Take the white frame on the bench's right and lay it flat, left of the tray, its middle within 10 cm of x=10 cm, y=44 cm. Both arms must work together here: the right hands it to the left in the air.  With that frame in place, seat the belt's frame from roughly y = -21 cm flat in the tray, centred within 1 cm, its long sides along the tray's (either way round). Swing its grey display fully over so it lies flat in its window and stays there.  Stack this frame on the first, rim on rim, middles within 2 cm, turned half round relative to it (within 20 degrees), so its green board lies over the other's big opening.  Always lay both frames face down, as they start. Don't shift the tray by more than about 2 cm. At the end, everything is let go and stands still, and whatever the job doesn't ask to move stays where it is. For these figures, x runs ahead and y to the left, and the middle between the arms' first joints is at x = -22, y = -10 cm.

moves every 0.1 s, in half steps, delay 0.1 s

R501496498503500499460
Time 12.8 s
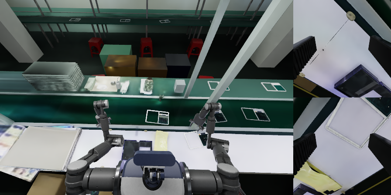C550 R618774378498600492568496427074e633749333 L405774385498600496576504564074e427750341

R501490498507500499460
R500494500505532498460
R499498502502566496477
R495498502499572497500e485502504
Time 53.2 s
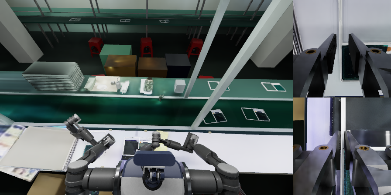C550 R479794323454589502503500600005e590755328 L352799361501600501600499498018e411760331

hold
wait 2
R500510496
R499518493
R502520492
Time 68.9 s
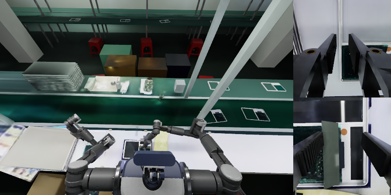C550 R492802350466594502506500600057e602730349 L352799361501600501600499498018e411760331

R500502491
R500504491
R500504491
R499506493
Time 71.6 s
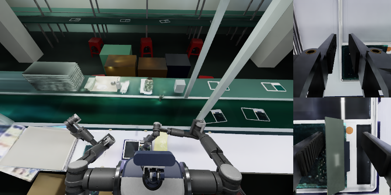C550 R492807349466594503505499600057e602732348 L352799361501600501600499498018e411760331

R502488510
R500484513
R501486516
R501486521
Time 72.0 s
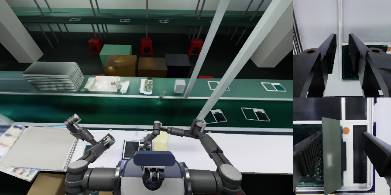C550 R492805350466594502505500600057e602731349 L352799361501600501600499498018e411760331

R500486522
R499490524
R502494523
R501494521
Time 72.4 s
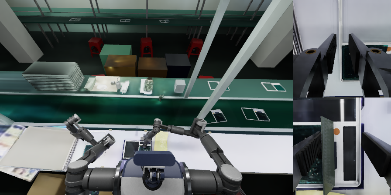C550 R493803355466594502505500600057e602729349 L352799361501600501600499498018e411760331

R500496518
R500498518
R501500516
R500500513
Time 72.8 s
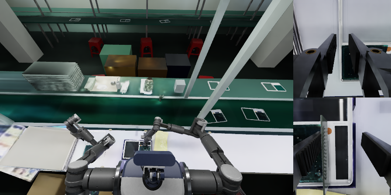C550 R493803358466594502505500600057e603728350 L352799361501600501600499498018e411760331

R499500511
R500502509
R500504509
R501504507
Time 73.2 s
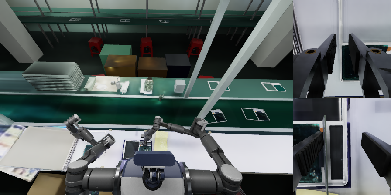C550 R493803360466594502505500600057e602728350 L352799361501600501600499498018e411760331

R501504507
R499504506
R499504506
R500504504
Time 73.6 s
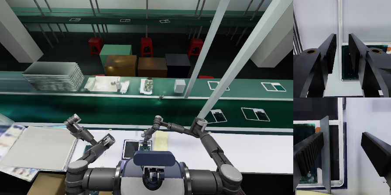C550 R493804362466594503505499600057e602728350 L352799361501600501600499498018e411760331

hold
R501502503
R500504504
R498504504
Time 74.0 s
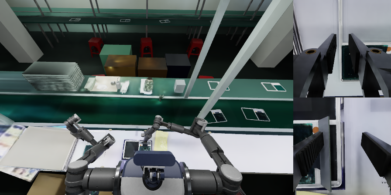C550 R493805363466594503505499600057e602728350 L352799361501600501600499498018e411760331

R499504502
R501502503
R501504503
R501504503
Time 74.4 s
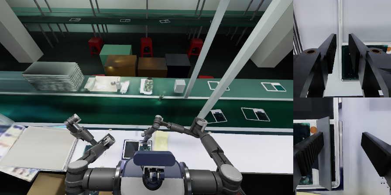C550 R493805364466594503505499600057e602728350 L352799361501600501600499498018e411760331

R499504502
R498504504
R499504502
R501504503
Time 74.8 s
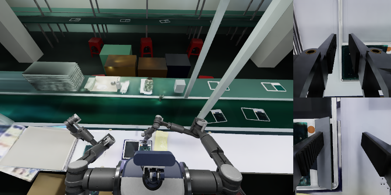C550 R493806365466594503506499600057e602729350 L352799361501600501600499498018e411760331

hold
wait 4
R500502500
R498504499
R500504500
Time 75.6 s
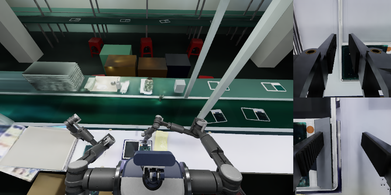C550 R493807365466594503506499600057e602729349 L352799361501600501600499498018e411760331

R500506500
R500506500
R500506500
R500506500
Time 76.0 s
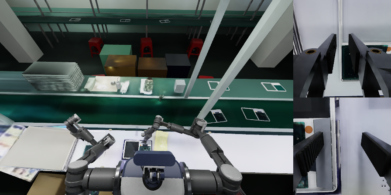C550 R493808365466594503506499600057e602730349 L352799361501600501600499498018e411760331

R500504500
R500504500
R500506500
R500506500
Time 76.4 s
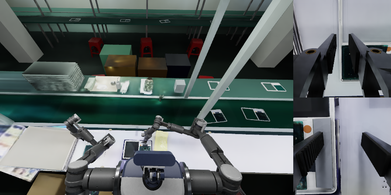C550 R493809365466594503506499600057e602730349 L352799361501600501600499498018e411760331

R500506500
R500504500
R500504500
R500500500
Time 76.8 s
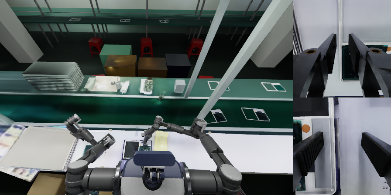C550 R493809365466594503506499600057e602730349 L352799361501600501600499498018e411760331

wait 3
R502484501
R500470500
R499450502
R499434502
R497456505
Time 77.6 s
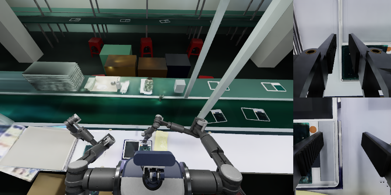C550 R494801364466594502506500600057e602727350 L352799361501600501600499498018e411760331

R499488506
hold
hold
R516496508e513504500
R560490527498500499500e547512494
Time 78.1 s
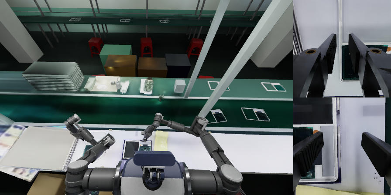C550 R494798366466594503506499600057e606726351 L352799361501600501600499498018e411760331

R618484550495500497500e589522488
R670478566496502496500e621526477
R706472571498502495500e640522465
R727470564501500494500e646516454
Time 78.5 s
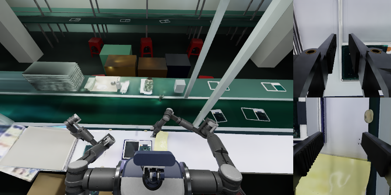C550 R526793377469595500503501600057e625729347 L352799361501600501600499498018e411760331

R720470551502502492500e634506450
R683474531502502492500e605500454
R616484517503502495500e565498468
R548494506e528500485
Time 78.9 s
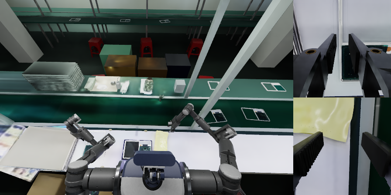C550 R564787385475597501503500600057e646730339 L352799361501600501600499498018e411760331

R511500501
hold
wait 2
L502498505e500500500
L509496518502506501500e502500501
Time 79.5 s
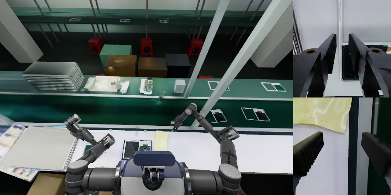C550 R565788385475597501503500600057e648730338 L352799361501600501600499498018e411760331

L520492532502512501500e504500502
L534490548501516503500e505500503
L547488563503522504500e510500503
L563486571504528502500e511498505
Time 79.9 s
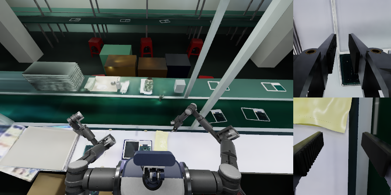C550 R565788385475597501503500600057e648730338 L358796371499600503599502486018e411759331

L578484577501532503500e513498506
L595484578501536503500e514498507
L612484576501538503500e517498506
L631486569499542502500e521496508
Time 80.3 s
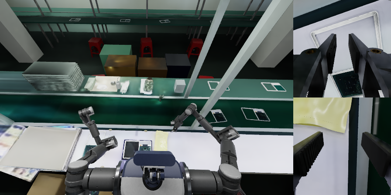C550 R565788385475597501503500600057e648730338 L378793388498600505592504462018e414759333

L642488557498546504500e523496507
L653490542497546505500e526496506
L660494528496546504500e530494508
L663496509495546506500e531494509
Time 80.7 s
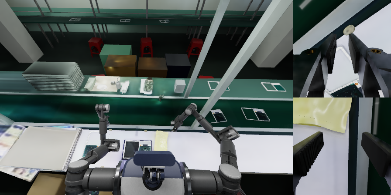C550 R565788385475597501503500600057e648730338 L410791398497600503574505433018e419758334

L665500492494546508500e532494507
L657504475492546507500e535494506
L650506458491546509500e536492504
L638508448492544512500e537494503
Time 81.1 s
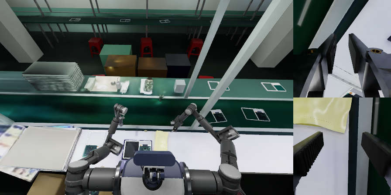C550 R565788385475597501503500600057e648730338 L444791393492600499548503412019e426756336

L622510438494542513500e535494502
L610510432494540513500e536494500
L594512428496536513500e534494499
L577512431496532513500e532494498
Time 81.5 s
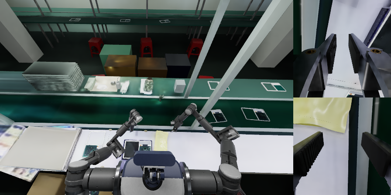C550 R565788385475597501503500600057e648730338 L467793379482598498521502402019e433755336

L561512434496530513500e530494497
L549510442498524513500e528494498
L539510448499520511500e523494498
L527508460498518508500e519496498
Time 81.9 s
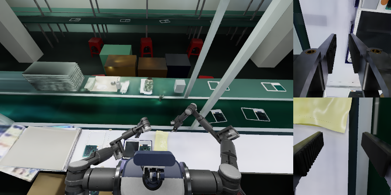C550 R565788384475597501503500600057e648730338 L479796366473596500503501400019e439754336

L517506470498512508500e514496498
L511504483500506504500e510498498
L505500494e503500499
hold
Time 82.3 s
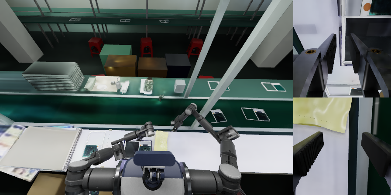C550 R565788384475597501503500600057e648730338 L481797362469595501497500400019e441753336

hold
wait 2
L503516499e496504498
L504548497e489514490
L502554496e488516488
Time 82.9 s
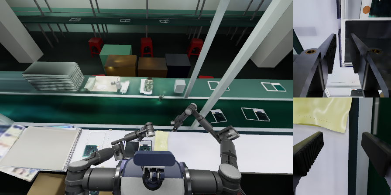C550 R565788385475597501503500600057e648730338 L482801362470595502496501400019e441754335

L497528496e495508493
L496506498
hold
hold
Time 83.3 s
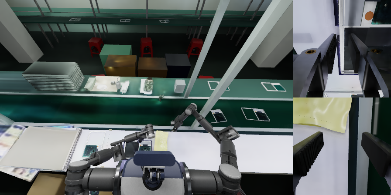C550 R565788385475597501503500600057e648730338 L482805361470595501497500400019e439756334

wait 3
L497502501
L496502503498498499500
hold
L499502502
L500504500
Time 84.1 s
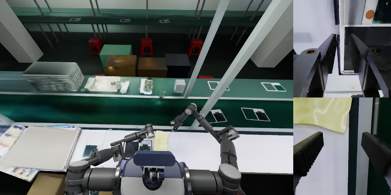C550 R565788385475597501503500600057e648730338 L482805362470595501497500400019e439756333

L498506499e508508488
L500504500e509508487
L500506496
L501504498
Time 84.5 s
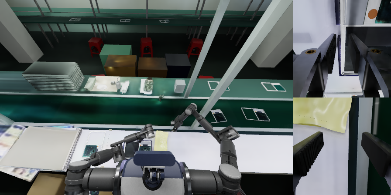C550 R565788385475597501503500600057e648730338 L481806362470595501497500400019e439757332

L500506500
L500506500
L500504500
L500504500
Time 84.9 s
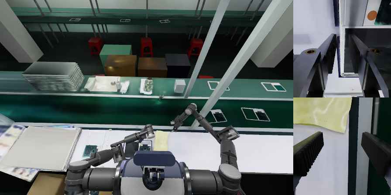C550 R565788385475597501503500600057e648730338 L481807362470595500497500400019e439757332

L500504500
L500504500
L500506500e507506490
L498506499e507506490
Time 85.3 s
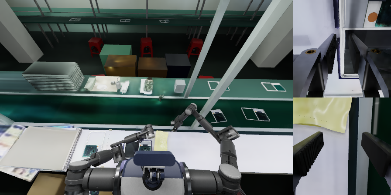C550 R565788385475597501503500600057e648730338 L481808362469595501497500400019e439758331

L499506497
L500504500
L500504500
L500504500
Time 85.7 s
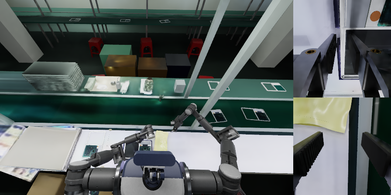C550 R565788384475597501503500600057e648730338 L481809362469595501497500400019e439759330

L500504500
L500506500
L500506500
L500500500
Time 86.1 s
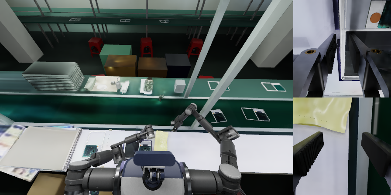C550 R565788385475597501503500600057e648730338 L481809362470595501496500400019e440759330

L500500500
L500500500
L500498500
L500496500
hold
L500498500
L501498498
L500498500500500500479
L500500500500500500479
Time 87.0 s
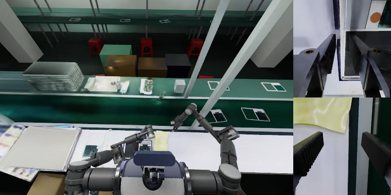C550 R565788384475597501503500600057e648730338 L481809361469595500497499400010e440759330

L500500500500500500489
L500500500500500500494
L500500500500500500494
L500498500500500500494
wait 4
L500496500
L500490500
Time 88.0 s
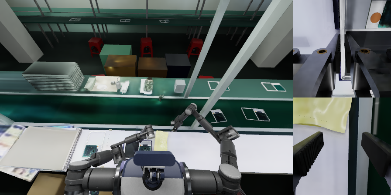C550 R565788384475597501503500600057e648730338 L481809362469595500497499400006e440759330

L500480500
L500472500
L494450521
L484430541
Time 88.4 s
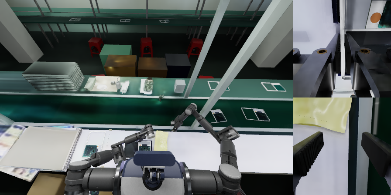C550 R565788384475597501503500600057e648730338 L479803362469595499497498400006e440757332

L489454530
L499486511
hold
hold
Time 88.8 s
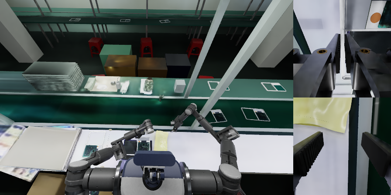C550 R565788384475597501503500600057e648730338 L478797367469595500498499400006e440754336

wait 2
L496502504e497500501
L480502513500492500494e488502501
L459504524498482499494e479506503
L436508535498476499494e468510502
L412512543498468499494e457512501
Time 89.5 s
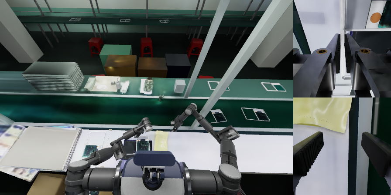C550 R565788384475597501503500600057e648730338 L471798371471595496508499400006e437755336

L393514545498460499494e448514501
L373512544498456499494e442514500
L353512541498452499494e436514498
L338512534499446502494e433512496
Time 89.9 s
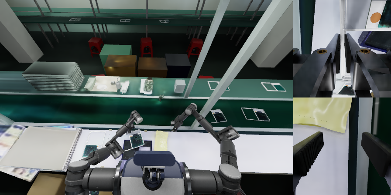C550 R565788384475597501503500600057e648730338 L445801380474596486538497408006e426757335

L327510521499444502494e432510493
L318508506499444502494e431510490
L315506491499442502494e432508489
L317502477499442502494e433506487
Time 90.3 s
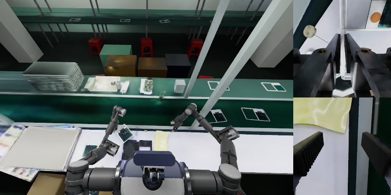C550 R565788384475597501503500600057e648730338 L408802383481595476573498431006e412759333

L326498463501442503494e436504486
L339496451501444503494e441502484
L352496442501448503494e445500484
L371496436502452501494e452500485
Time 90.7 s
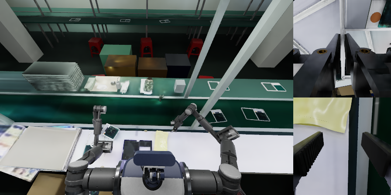C550 R565788384475597501503500600057e648730338 L374802373490595471594499466006e400760330

L391494437500458500494e460498487
L409494441500464500494e465496489
L432494453502472501494e471498490
L453496464500478500494e479498492
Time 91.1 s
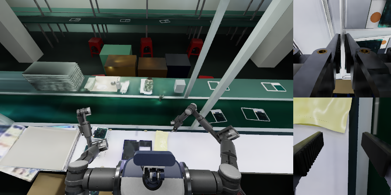C550 R565788384475597501503500600057e648730338 L356801362497595469599500490006e393760328

L473498478500488500494e488498496
L489498490e496500498
hold
hold
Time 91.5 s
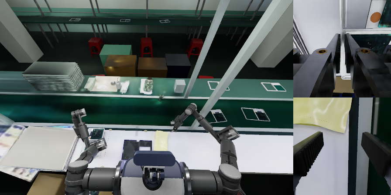C550 R565788384475597501503500600057e648730338 L351801358500595469600500497006e391760327

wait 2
L500516496e504506493
L501542485500498500494e509520478
L503548479e512522472
L504524487e507512486
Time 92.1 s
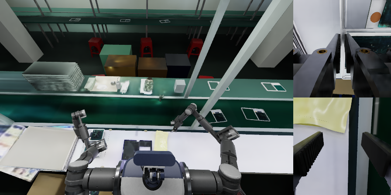C550 R565788384475597501503500600057e648730338 L350805357499595470600500498006e391761325

L503506495
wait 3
L500502500500498500494
L500502500
L500504500
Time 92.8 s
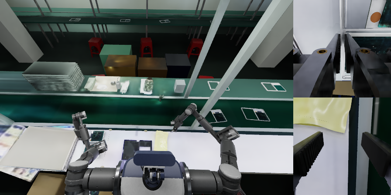C550 R565788384475597501503500600057e648730338 L350807355500595469600500499006e392763324

L500506500
L500506500
L500506500
L500506500
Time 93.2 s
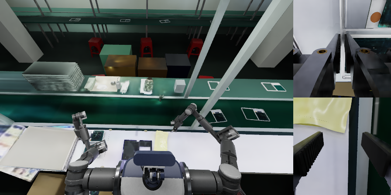C550 R565788384475597501503500600057e648730338 L350808356500595470600500499006e392763323

L500504500
L500504500
L500506500
L501506498
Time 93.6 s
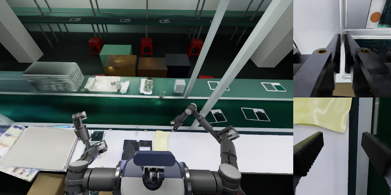C550 R565788384475597501503500600057e648730338 L350808356500595470600500499006e392763323

L501506498
L498506499
L498506499
L500506500
